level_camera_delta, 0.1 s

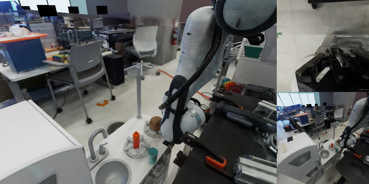R 177 625 532, 11 99 9, -62 14 -77, 12. Camera 631, 0 49 87, 100 0 0

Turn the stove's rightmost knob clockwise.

R494460489493501496541
